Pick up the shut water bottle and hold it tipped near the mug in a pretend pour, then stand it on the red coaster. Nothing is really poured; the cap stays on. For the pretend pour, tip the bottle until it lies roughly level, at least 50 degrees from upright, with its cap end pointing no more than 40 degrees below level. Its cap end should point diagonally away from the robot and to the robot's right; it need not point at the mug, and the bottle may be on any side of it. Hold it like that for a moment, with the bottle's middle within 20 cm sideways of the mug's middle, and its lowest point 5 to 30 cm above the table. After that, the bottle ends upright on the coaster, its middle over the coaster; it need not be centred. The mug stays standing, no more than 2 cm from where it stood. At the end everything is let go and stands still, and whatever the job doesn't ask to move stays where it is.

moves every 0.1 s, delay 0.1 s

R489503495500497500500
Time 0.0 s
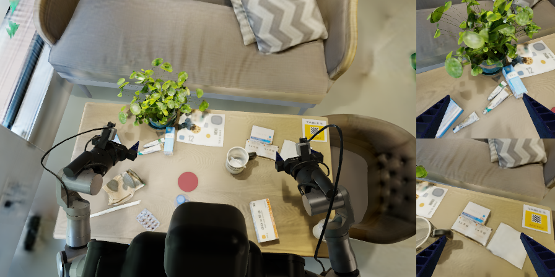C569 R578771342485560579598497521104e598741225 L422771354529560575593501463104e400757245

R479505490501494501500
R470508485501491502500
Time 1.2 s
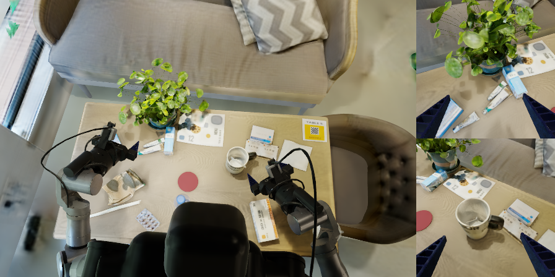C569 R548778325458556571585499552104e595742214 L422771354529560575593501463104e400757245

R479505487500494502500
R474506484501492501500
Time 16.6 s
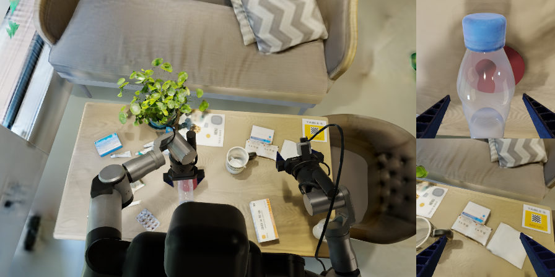C569 R579771342485560578598497521103e598741226 L476826317502597475599500510104e428736299

hold
hold
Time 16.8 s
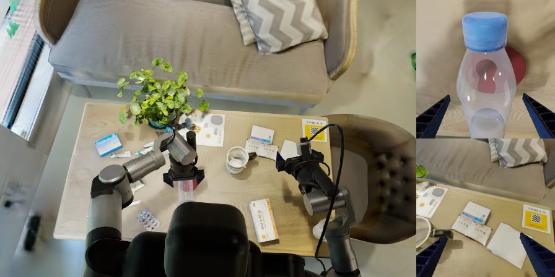C569 R579771342485560578598497521103e598741226 L476826317502597475599500510104e428736299

hold
L500503500
L500505500
L500504500
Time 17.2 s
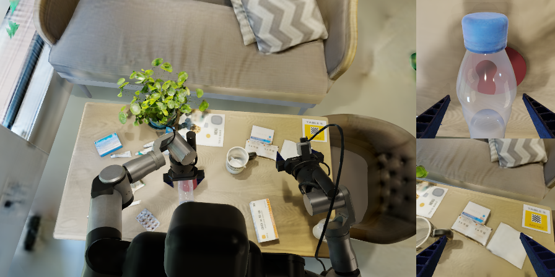C569 R579771342485560578598497521103e598741226 L476827317502597475599500510104e428736298

hold
hold
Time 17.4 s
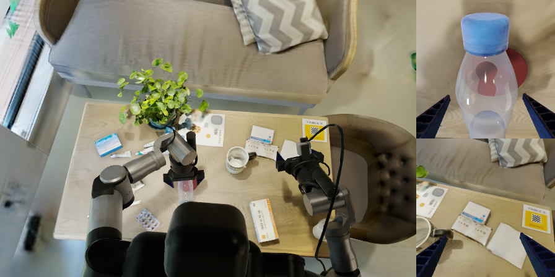C569 R579771342485560578598497521103e598741226 L476828317502597475599500510104e429736298

hold
hold
L500500500501500500460
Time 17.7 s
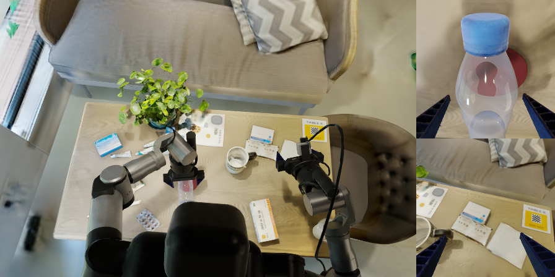C569 R579771342485560578598497521103e598741226 L476828317502597475599500510104e429736298

L500500500501500500460
L499500499500500500460
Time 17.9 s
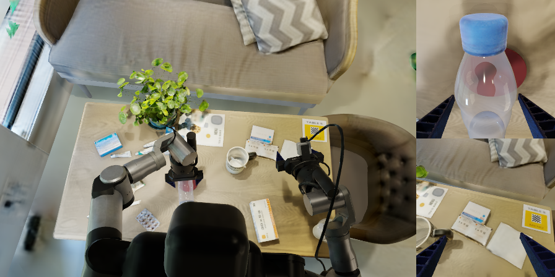C569 R579771342485560578598497521103e598741226 L476828317502597476599500510081e429736298

L499500500500500500460
L499500500500500500460
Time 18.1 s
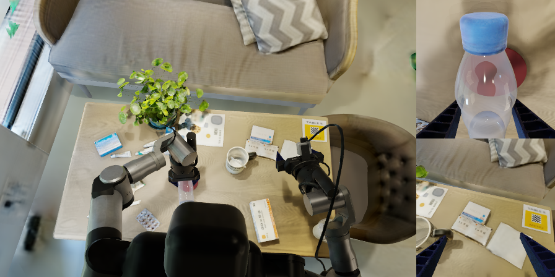C569 R579771342485560578598497521103e598741226 L476828317502597476599500510064e429736298

L499500500500500500460
L499500500500500500460
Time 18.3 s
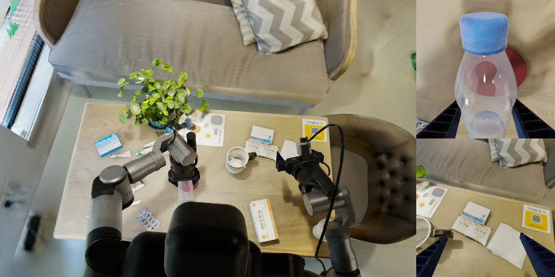C569 R579771342485560578598497521103e598741226 L476828317502597476599500510064e428736298

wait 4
L501488500
L501476500
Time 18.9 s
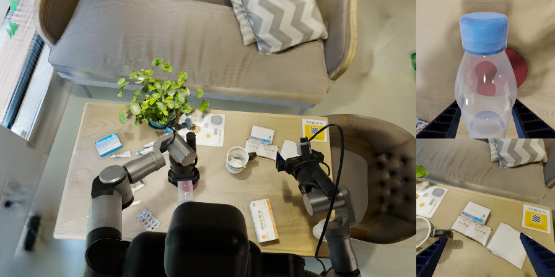C569 R579771342485560578598497521103e598741226 L475827317502597475599501510063e428736298

L504460502500502499490
L506451501499503499490
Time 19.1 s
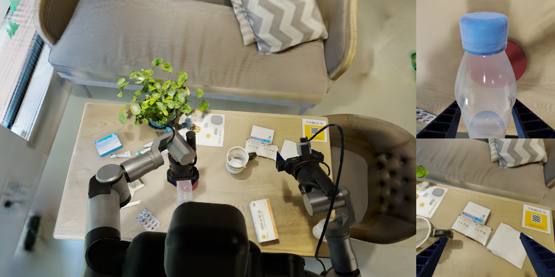C569 R579771342485560578598497521103e598741226 L475821316501597475599501510063e426734299

L510444502499506498490
L513441502500509497490
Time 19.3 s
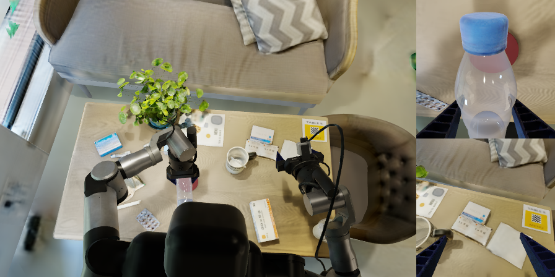C569 R579771342485560578598497521103e598741226 L476811316501596473600501507063e424730301

L517447505504513497490
L520455505507517497490
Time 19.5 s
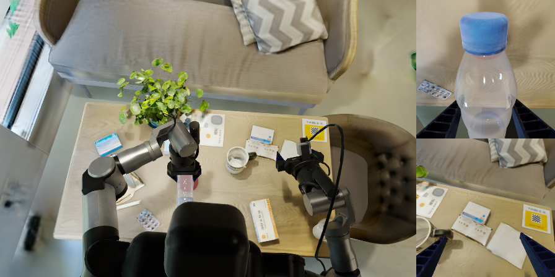C569 R579771342485560578598497521103e598741226 L478800317501597474600499500063e424725304

L521469503508519498490
L522480503509519499490e515475509
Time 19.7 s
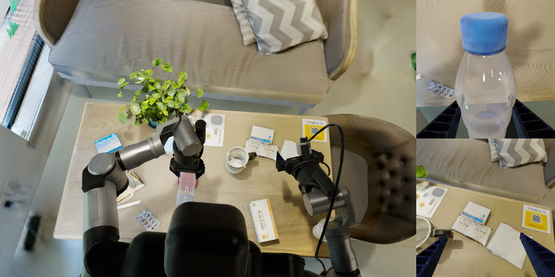C569 R579771342485560578598497521103e598741226 L481792318499598479599498488063e426721306

L520489503509518500490e516475508
L517493505510518501490
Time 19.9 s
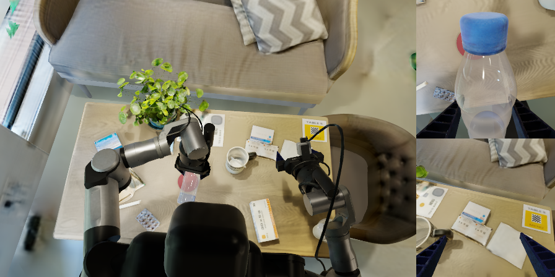C569 R579771342485560578598497521103e598741226 L485789319497599485597499475063e430717307

L517498503510518502490
L519500502509518502490
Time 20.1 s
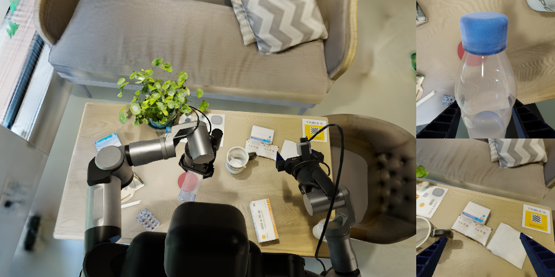C569 R579771342485560578598497521103e598741226 L488788320494600493593503463063e433714308

L518502502508518502490
L515502502508515502490e517487501
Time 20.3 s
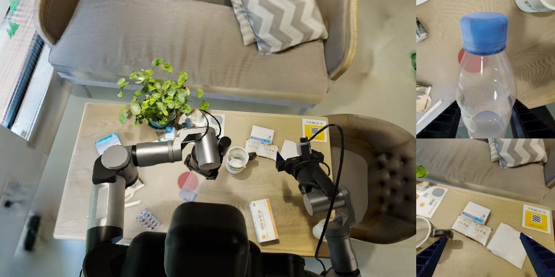C569 R579771342485560578598497521103e598741226 L492788321492600500587507451063e437713309

L511502501506511501490e512486502
L509501502505509501490
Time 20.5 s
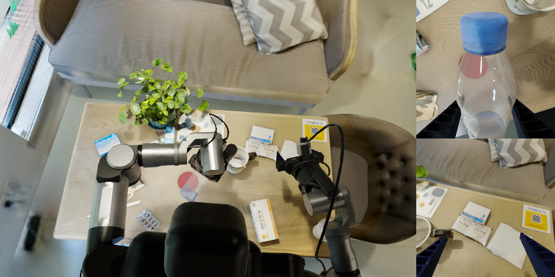C569 R579771342485560578598497521103e598741226 L494789321491599506582511444063e440711309

L508501501504508502490
L509501500504508501490
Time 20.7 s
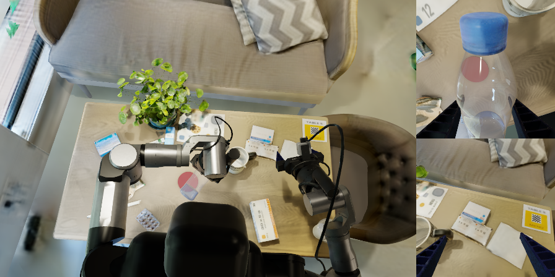C569 R579771342485560578598497521103e598741226 L496790322490599509578513439063e442710309

L507501501504507501490
L507501501503507501490
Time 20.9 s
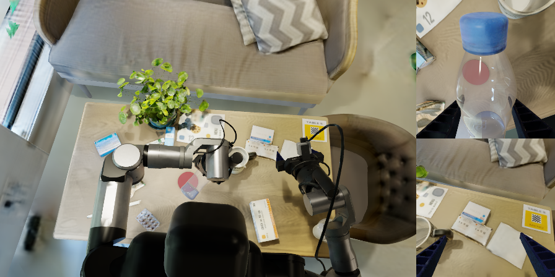C569 R579771342485560578598497521103e598741226 L497790322490599513575516436063e444709309

L508501501503507501490
L506501501503505501490e507492500
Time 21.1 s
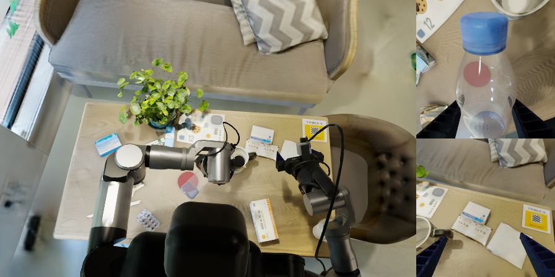C569 R579771342485560578598497521103e598741226 L498790323489598515572518432063e445709309

L504500500502502500490e505492500
L502499501
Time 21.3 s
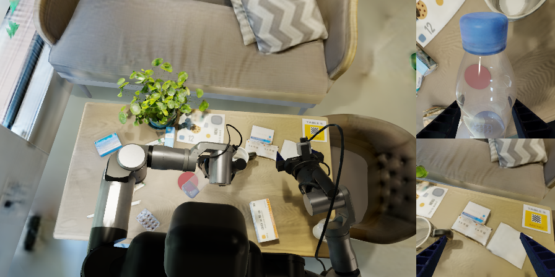C569 R579771342485560578598497521103e598741226 L499791323489598516570519431063e446708309

hold
hold
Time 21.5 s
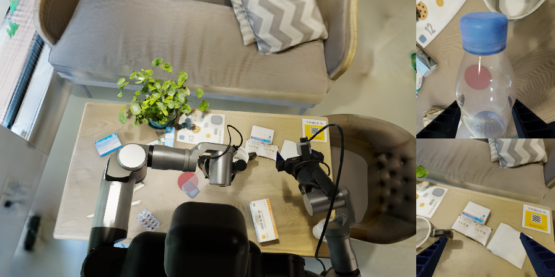C569 R579771342485560578598497521103e598741226 L499791323490598517570520431063e446707309

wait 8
L499500501503500497490
L497501502505500494490
L493504502508499492490
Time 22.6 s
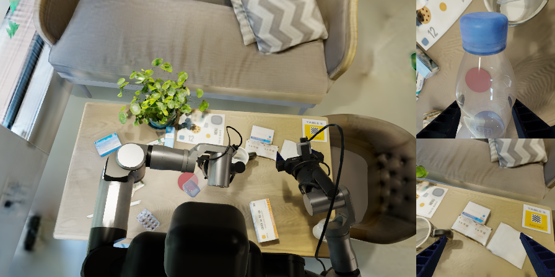C569 R579771342485560578598497521103e598741226 L499790324493597521570520432063e444707309

L492505503510499490490
L491505501511500488490
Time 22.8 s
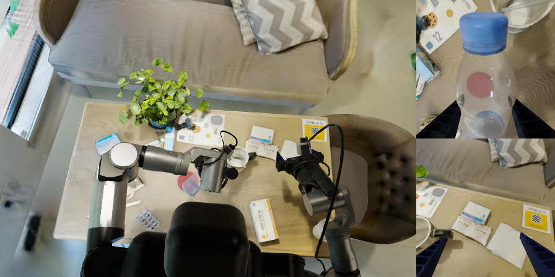C569 R579771342485560578598497521103e598741226 L498791325499596528573520434063e439707310

L490505502511499487490
L489505499511499487490
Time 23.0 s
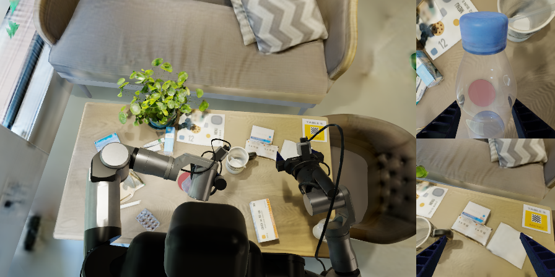C569 R579771342485560578598497521103e598741226 L496791327507592538575520437063e432708309

L488504499512499487490
L487504498511499487490
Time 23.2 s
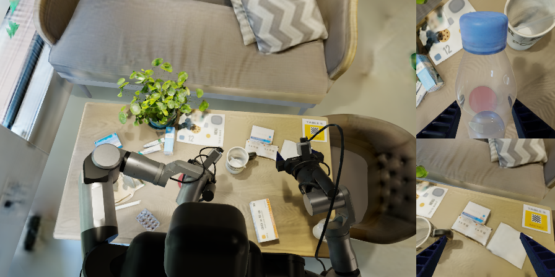C569 R579771342485560578598497521103e598741226 L495792328515587547578519440063e425711308

L486503498511499487490
L486502498511498487490
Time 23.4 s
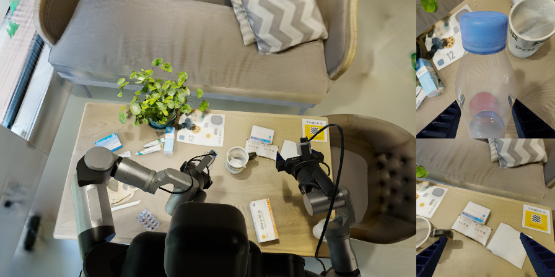C569 R579771342485560578598497521103e598741226 L492792329523580556580517443063e418714306

L485503496510498487490e467526481
L485503496511498487490e467527478
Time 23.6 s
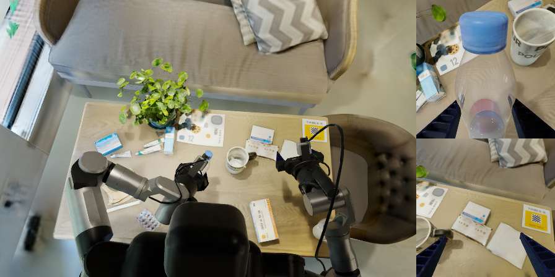C569 R579771342485560578598497521103e598741226 L490791329530571563582514445063e412718303

L484503495511498487490
L484503493510498488490
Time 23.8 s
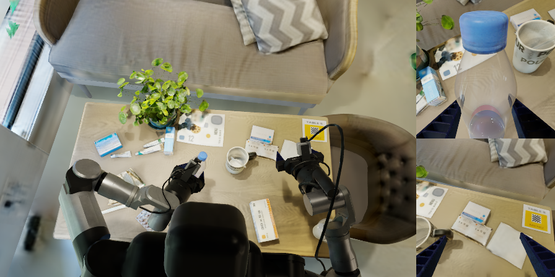C569 R579771342485560578598497521103e598741226 L488791329536561570584511447063e406723298

L483504493510497488490
L484507492511498487490e475528465
